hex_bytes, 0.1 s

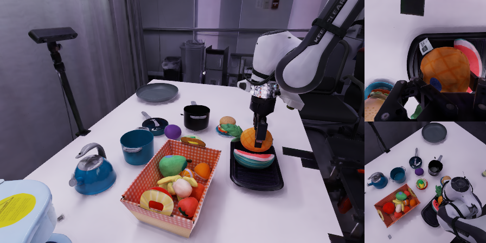R 255 421 604, 3 100 -3, -22 -2 -98, 75. Camera 494, 0 50 87, 100 1 0

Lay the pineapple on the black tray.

8047FF84D8008008009C7
